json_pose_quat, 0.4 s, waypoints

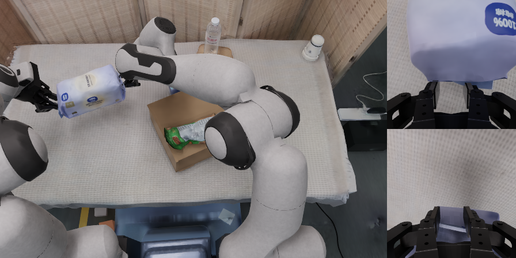R 603 180 174, 0 52 -85, -94 -29 -18, 30. L 513 418 176, 13 -42 -90, -95 -32 1, 30. Camera -17 -47 1121, 40 -2 -92, -2 -100 2
{"right": {"position": [0.603, 0.180, 0.174], "rotation": [0.223, -0.788, 0.552, 0.156], "gripper": 0.030}, "left": {"position": [0.513, 0.418, 0.176], "rotation": [0.134, 0.792, -0.567, 0.180], "gripper": 0.030}}

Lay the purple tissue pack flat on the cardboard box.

{"right": {"position": [0.570, 0.148, 0.196], "rotation": [0.230, -0.792, 0.539, 0.173]}, "left": {"position": [0.504, 0.334, 0.197], "rotation": [0.143, 0.786, -0.573, 0.183]}}
